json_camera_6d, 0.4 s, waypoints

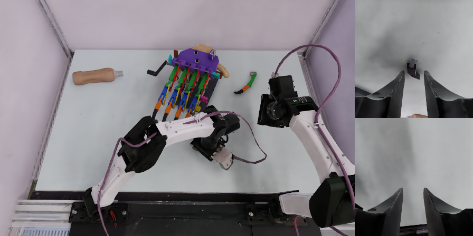R 311 13 920, 7 1 100, 99 15 -7, 30. L 83 109 1020, -3 48 88, -67 65 -37, 28. Camera 958, -1 -51 -86
{"right": {"position": [0.311, 0.013, 0.920], "rotation": [0.154, -0.988, -0.002, 0.985, 0.154, -0.073], "gripper": 0.030}, "left": {"position": [0.083, 0.109, 1.020], "rotation": [0.745, 0.595, -0.302, -0.667, 0.646, -0.370], "gripper": 0.028}}

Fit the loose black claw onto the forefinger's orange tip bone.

{"right": {"position": [0.311, 0.013, 0.920], "rotation": [0.154, -0.988, -0.002, 0.985, 0.154, -0.075], "gripper": 0.029}, "left": {"position": [0.087, 0.112, 1.028], "rotation": [0.743, 0.595, -0.305, -0.669, 0.649, -0.362], "gripper": 0.028}}
